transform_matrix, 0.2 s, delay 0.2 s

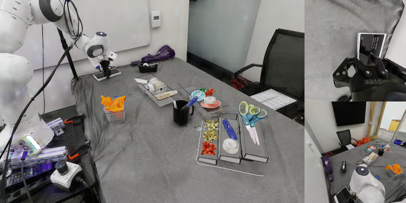R 448 561 21, -4 30 -95, -11 95 30, 50. Camera 246 -732 618, 33 75 -57, 89 -44 -7
matrix: -0.994 -0.107 -0.037 0.448 -0.113 0.947 0.300 0.561 0.003 0.302 -0.953 0.021; gripper: 0.050

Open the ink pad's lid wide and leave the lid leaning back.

matrix: -0.995 -0.096 -0.025 0.448 -0.099 0.959 0.266 0.581 -0.002 0.267 -0.964 0.015
